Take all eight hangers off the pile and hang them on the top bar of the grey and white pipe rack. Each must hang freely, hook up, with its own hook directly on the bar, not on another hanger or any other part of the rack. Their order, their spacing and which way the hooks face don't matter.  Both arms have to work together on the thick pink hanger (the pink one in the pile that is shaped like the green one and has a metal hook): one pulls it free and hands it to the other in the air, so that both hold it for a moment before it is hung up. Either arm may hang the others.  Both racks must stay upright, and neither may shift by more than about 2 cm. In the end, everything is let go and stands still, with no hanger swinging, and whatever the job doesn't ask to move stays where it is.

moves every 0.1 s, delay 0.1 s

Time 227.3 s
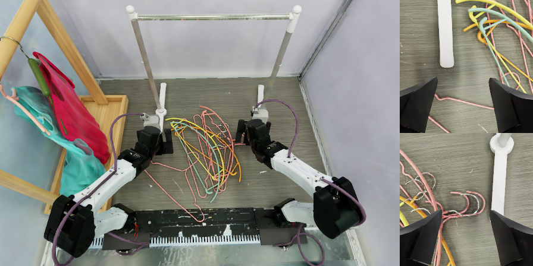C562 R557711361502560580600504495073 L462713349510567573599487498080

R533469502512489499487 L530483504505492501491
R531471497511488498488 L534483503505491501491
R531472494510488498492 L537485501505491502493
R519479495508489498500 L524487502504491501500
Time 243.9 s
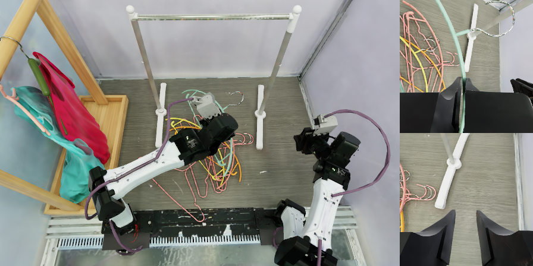C562 R597684346488543590599501513034 L526665348531549581581442504006

L529444517509513471495
L528440517510513470495
L528435517510513469495
L527429516511513468495
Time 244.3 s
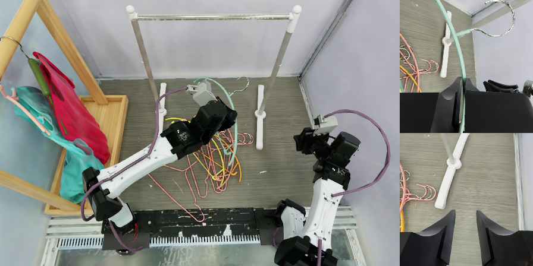C562 R597684346488543590599501513034 L530653353546536581567426495006

L527424515511512467495
L527427514511512467495
L527434514510512469495
L528447514508511473495
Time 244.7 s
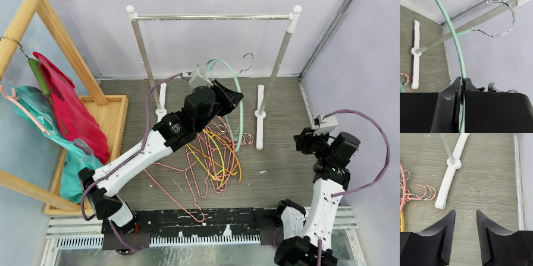C562 R597684346488543590599501513034 L533632359559513580545412482006

L526457513507511476495
L524461510506510478495
L521462509506510479495
L519460508506509480495
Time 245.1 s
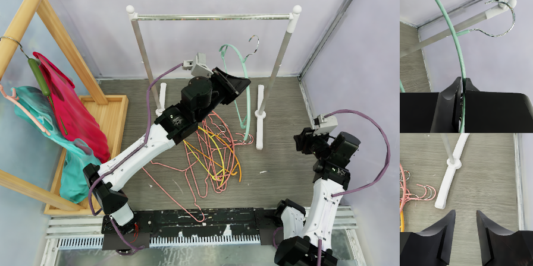C562 R597684346488543590599501513034 L536624362563503578532408477006

L518460508507509480495
L517462508507509480495
L517464508507509480495
L516473506506508484495
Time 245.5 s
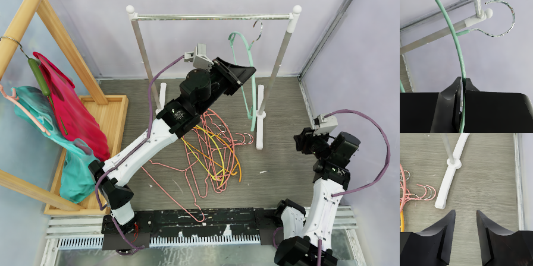C562 R597684346488543590599501513034 L538615365565491575519406473006

L514481503505507488495
L512488501504507491495
L510490500503506492495
L510491500503506492495
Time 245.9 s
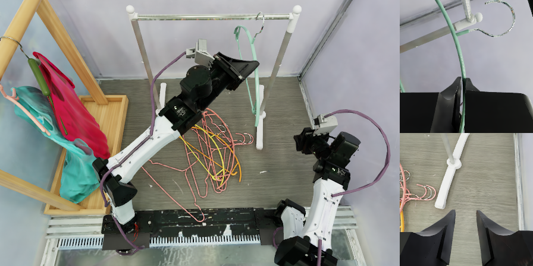C562 R597684346488543590599501513034 L540611366566486574513405471006

L510492501504505493495
L509492501504505494495
L506492500504503495495
L501489499503502495495
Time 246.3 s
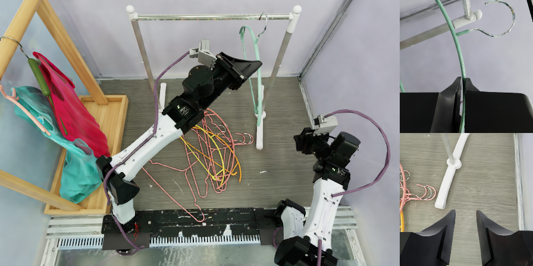C562 R597684346488543590599501513034 L542612367568485571510405470006

L498487497503501496495
L497489498502500497495
L497494499
L498498500
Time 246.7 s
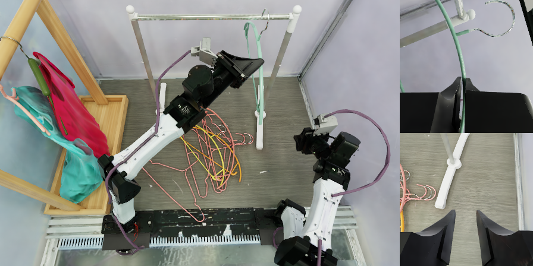C562 R597684346488543590599501513034 L543609366569479569505406467006

hold
L499502500
L499502500
L499502500
L499502500
L499502500
L499502500
L499502501
L499502501
L499501507
L499500514
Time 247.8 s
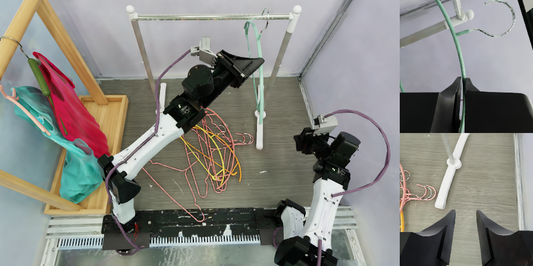C562 R597684346488543590599501513034 L543609366569480570505406467006

L498498521
L501500526
L506509527
L510514527498503503495
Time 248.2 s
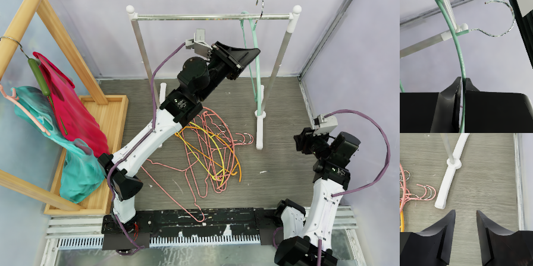C562 R597684346488543590599501513034 L539605372566477571504406466006

L509515523498503502495
L509517519499503502495
L509521513499503502495
L510523510499504501495
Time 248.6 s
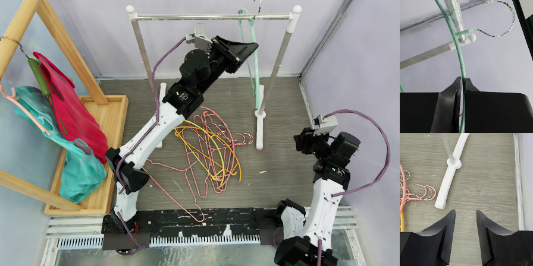C562 R597684346488543590599501513034 L539607379566479572506406467006

L510525510500504501495
L511529511500503501495
L510531513500503501495
L510528513
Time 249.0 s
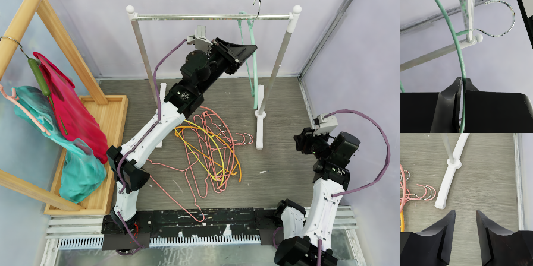C562 R597684346488543590599501513034 L540611381567480572506406468006

L509521510501503499495
L509521509501503499495
L510523508
L510526508500503500495
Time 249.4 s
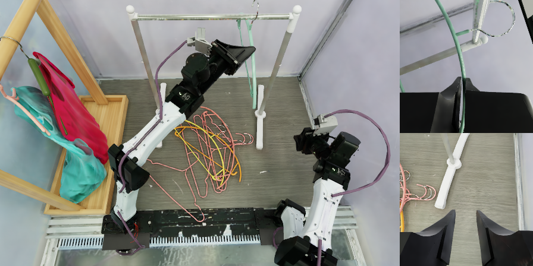C562 R597684346488543590599501513034 L540614383566479572506406467006

L510523507
L509522506
L509522505
L509524505
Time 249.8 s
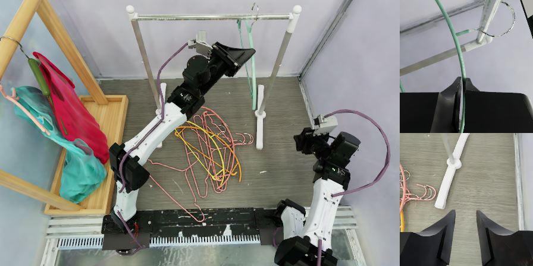C562 R597684346488543590599501513034 L540616384567478571505406467006

L508525504
L507519503
L506514502
L505509501
